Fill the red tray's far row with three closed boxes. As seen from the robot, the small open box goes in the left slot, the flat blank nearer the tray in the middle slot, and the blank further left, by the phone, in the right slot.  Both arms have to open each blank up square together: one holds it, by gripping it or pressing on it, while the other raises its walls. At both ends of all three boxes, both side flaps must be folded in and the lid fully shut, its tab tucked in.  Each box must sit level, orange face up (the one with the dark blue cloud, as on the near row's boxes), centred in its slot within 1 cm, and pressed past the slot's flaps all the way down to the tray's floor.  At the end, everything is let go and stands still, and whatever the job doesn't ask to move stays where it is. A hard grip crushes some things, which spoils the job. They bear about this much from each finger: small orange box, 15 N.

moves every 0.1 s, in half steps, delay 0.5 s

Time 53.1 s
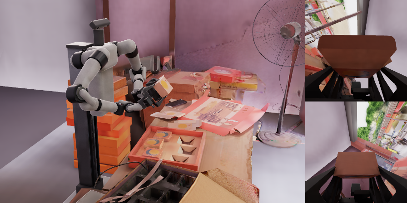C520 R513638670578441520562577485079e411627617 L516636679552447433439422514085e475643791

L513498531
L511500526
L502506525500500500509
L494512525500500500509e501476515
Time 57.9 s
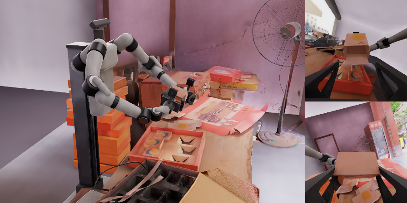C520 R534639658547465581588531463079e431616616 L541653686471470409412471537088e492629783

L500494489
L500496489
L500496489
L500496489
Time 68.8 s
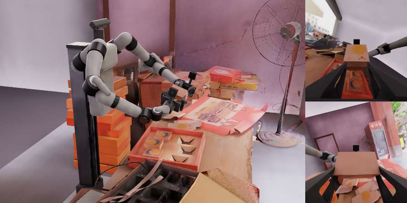C520 R535639658546465582588530463079e431616616 L543641680473470409412469536049e494625784

L486526486
L489522487
L491518486
L494514489
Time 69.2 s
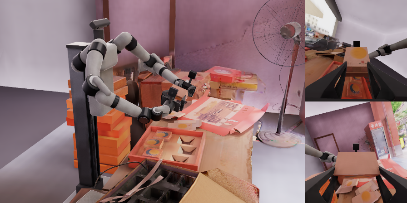C520 R535639658546465582588530463079e431616616 L542639676473469409412470537049e495625782

L495510493
L503500501
L507492508
L510490511
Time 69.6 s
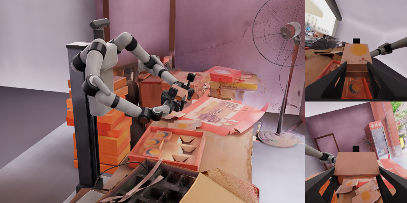C520 R535639658546465582588530463079e431616616 L540642674472469409412469537049e495627781

L509498518
L509502524
L511506530
L511506530
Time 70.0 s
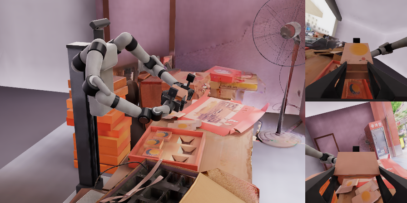C520 R535639657546465582588530463079e431616616 L539643673473469409412470537049e495627781

L505518526
L501524521
L499526520
L498526518
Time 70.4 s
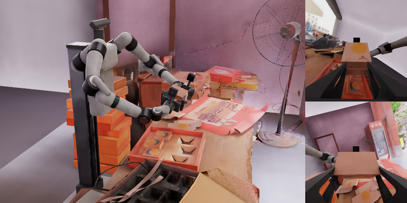C520 R535639657546465582588530463079e431616616 L541643676472470409412469537049e494626782

L500526519
L498520513
L492518503
L488522496
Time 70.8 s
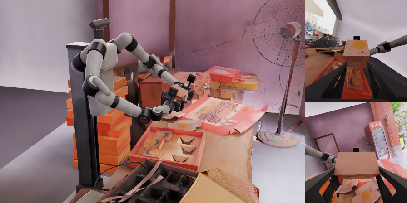C520 R535639657546465582588530463079e431616616 L541646680473470409412469536049e493627783

L487528492
L484528491
L487520492
L486512486
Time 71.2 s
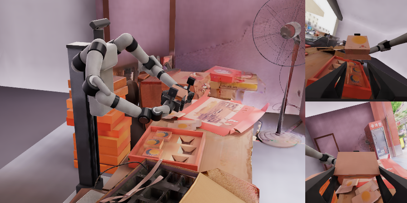C520 R535639657546465582588530463079e431616616 L541651683474470408412468536049e492629783

L486506478
L483502470
L490502478
L493492481
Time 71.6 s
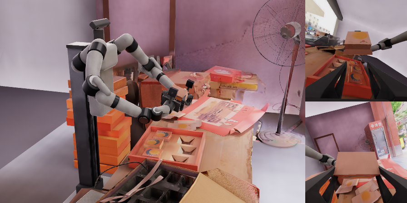C520 R535639657546465582588530463079e431616616 L540655682474470408412469535049e492631782

L499484479
L495480474
L498484482e499504498
L498486484
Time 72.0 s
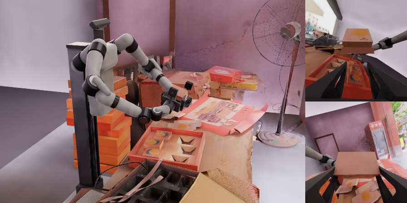C520 R535639657546465582588530463079e431616616 L537656678473470409412469536049e492633781

L503484484
L501486485
L500482483
L499482479
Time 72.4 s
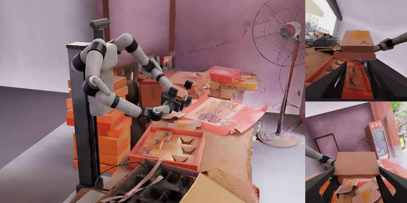C520 R535639657546465582588530463079e431616616 L537653675473469409412469536049e492632780

L499482479
L498486482
L498494488
L497494491
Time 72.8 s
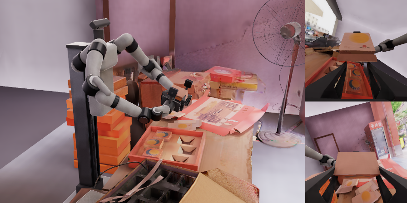C520 R535639657546465582588530463079e431616616 L536651672473470409412469536049e493633779

L497500499502500499509
L498506507500500500509
L498508513500502500506
L500512517
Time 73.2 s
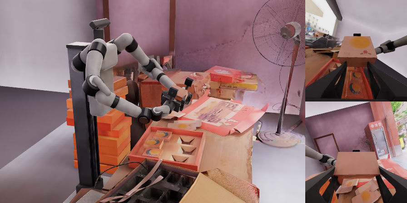C520 R535639657546465581588530463079e431616616 L537648670473470409412469536049e493632778

L500514519
L502516518
L502508512
L504504511500500500513
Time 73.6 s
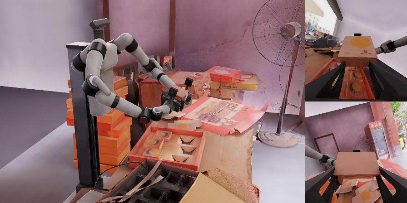C520 R535639657546465581588530463079e431616616 L537648670473470408412469536056e493632779

L505502515499500498513
L508502516499500498507
L507502514
L505502513
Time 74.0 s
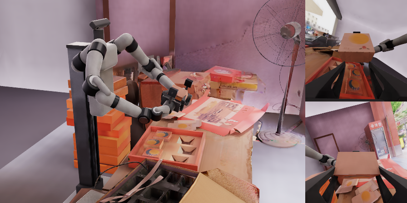C520 R535639657546465581588530463079e431616616 L536651672473470409412468536056e493632780

L505502513
L505500515
L507500514
L507500514
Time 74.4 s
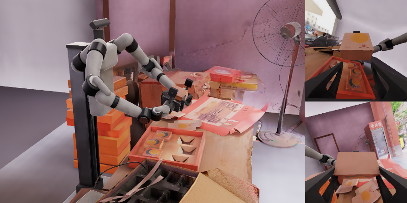C520 R535639657546465582588530463079e431616616 L537651674472471409412469537068e493632780

L507500512
L505500513
L505500515
L505500515
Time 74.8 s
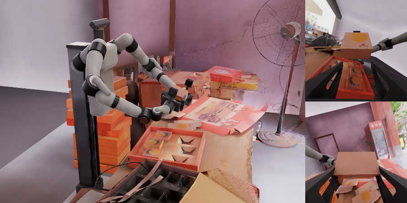C520 R535639657546465582588530463079e431616616 L538652676472471408412469537068e492631781

L506500511
L505500507
L503498503
L501498504
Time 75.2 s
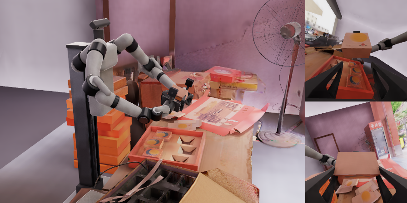C520 R535639657546465582588530463079e431616616 L538652678472471408412469537068e492631782

L501498504
L501498504
hold
hold
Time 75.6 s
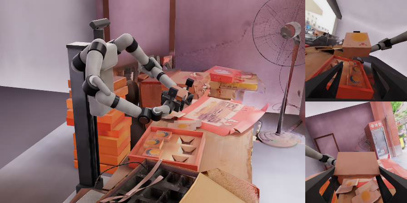C520 R535639657546465582588530463079e431616616 L539652679472471408412469537068e492631782

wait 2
R500506494486496497500 L502504512509506490500
R502512489472492493500 L506508521519510481500
R505506485476494494500 L509506518517508483500
R507500485478496491500 L506502517517510483495
R505506485473492489500 L501512521522514477495
R507504483478494493500 L502508518517510481495
R507500485478494491500 L505506519515508484494
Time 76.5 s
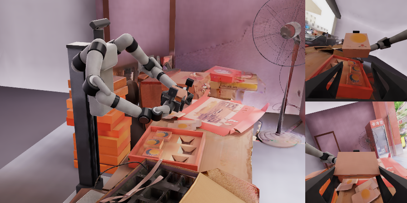C520 R534640658545468583589529463079e431616616 L539652680471472409412470538068e492631782

R506506487471492489500 L502512523520512478495
R507504485478494491500 L504508518517510481500
R507500485479494488500 L504506518517510481500
R505508485473492489500 L504512522519512476500
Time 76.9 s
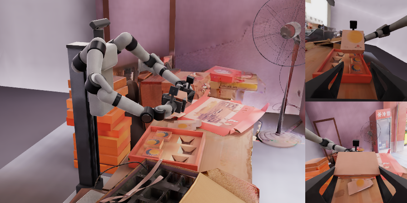C520 R534643656538484591592517464079e434614616 L540654685461490409411478541064e494625784

R506504487478494491500 L504508518515508482500
R508500487477494489500 L505508519515508482495
R506508487473490489500 L502514525519512476495
R506504487480494490500 L505510519517510481494
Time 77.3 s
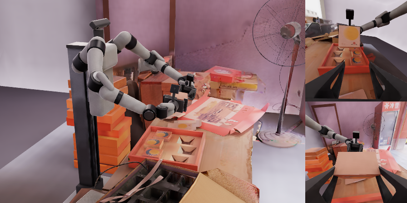C520 R535645654533496594594508467079e436612617 L541655689455503411411484544058e495621784

R509502488480494490500 L505508519514510480493
R506510487473492489500 L502516523517512477494
R506502487480494490500 L502512518515510482500
R508502487479492488500 L505510519514510480495
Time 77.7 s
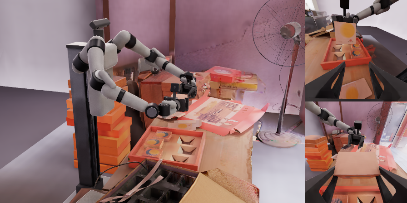C520 R535649653527513595596495473079e439610618 L542657694451520415413492549055e497617785

R508512487472490487500 L504516524518512474495
R507504491480494490500 L503512520514510480500
R507502491480494490500 L505510519512510481500
R506512487472492487500 L504516524516512475500
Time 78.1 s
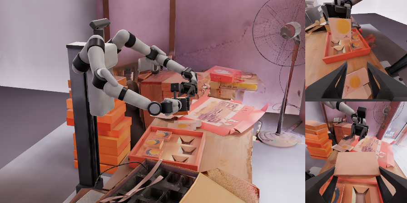C520 R536652651523527594597486480079e442608619 L543659698449536422416499554047e497613785

R509506488479494488500 L503510520514508480500
R507506491481494490500 L504508518512508479495
R507514489474492488500 L507514521513512472495
R507508491480494490500 L505510515510508480494
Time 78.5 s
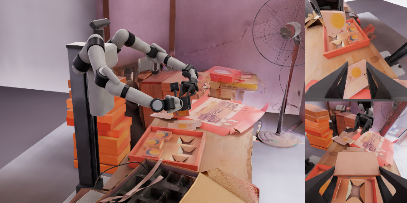C520 R536654650519540590597477490079e444607620 L544661702450550429420506560043e497610785

R507506491479492488500 L507508514510508480493
R506516487474490486500e503496501 L507516521511512473494
R505512492481494490500e500500500 L507510514509508478500
R509504495483494487500 L508510516509508478500
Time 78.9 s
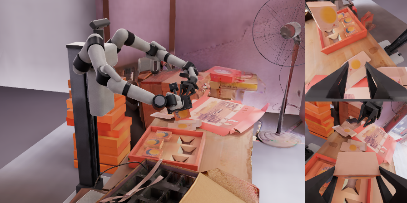C520 R537657649517554583595469501079e446605621 L545664707454563438427512567039e497607786

R506512494476490485500 L509514520511512471500
R506506494481492490500 L505512515507510478500
R506504498481490490500 L507512514507510478495
R505512496476488485500 L509516518509512471495
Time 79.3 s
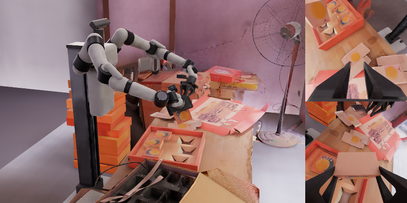C520 R537660647515566573592464513079e447603621 L546666711460574446434517573031e497604788

R504508499481490488500 L505510513505510479494
R504506499481490488500 L505510515505510479493
R505510492476488485500 L509518518507512472494
R502506495481492490500 L505514513505510479500
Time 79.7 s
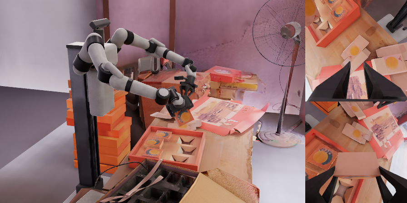C520 R538663645517575564589460523079e447602621 L547669714469583453442522579030e496602789

R503508490481492490500 L506514511503510478500
R504514488474488486500 L507518514502514471500
R502510489481492490500 L502516512503512480500
R501508491483492489500 L500522513503512480495
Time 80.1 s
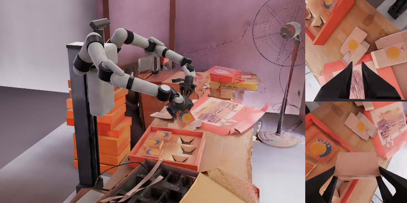C520 R539666646519583553582457537079e448600622 L549672718480589460453527584021e494600791

R503512486476490485500 L502526510501516474495
R501510491481492490500 L496522508502512482494
R503508490481490490500 L499524509501512480494
R505510485476488485500 L504524505499516473495
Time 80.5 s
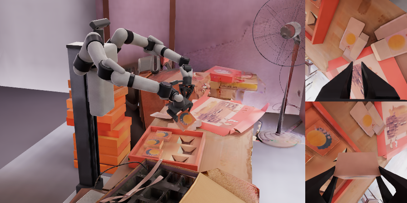C520 R539669645522589541575458551079e447599622 L551674721492593464465532588020e493599793

R501508491483492489500 L499524504500512481500
R501510491483490489500 L497526503500512481500
R503514484476488485500 L501526497497516474500
R501510491481490490500 L497524499498514482500
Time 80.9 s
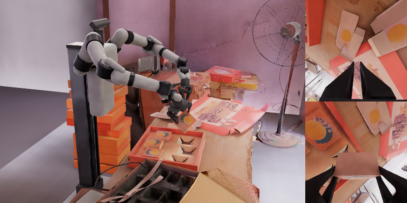C520 R540672644526592530568460562079e446598621 L551678723503594466479534592012e491599795

R502508493483490489500 L495526498498514484495
R506510487478488485500 L499524492496518476495
R500512494484490491500 L495522491496514482500
R498508494489492493500 L491526493498506494500
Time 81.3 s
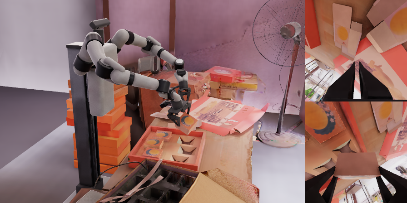C520 R541675643532593519559465573079e446597621 L552682724516592465494536593008e490600797

R501504491488494491500 L498524488
R498508494489494493500 L499524485
R499506492492494495500 L496526484
R501504491492494495500 L497522486
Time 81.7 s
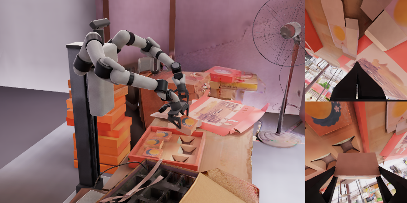C520 R541678643539592509549471582079e445597621 L553686723525589462509537592000e488602799

R499506492492496495500 L498520488
R500510494487492492500 L498512490
R499514492483488489500 L499504492
R497514492484488491500 L500500494
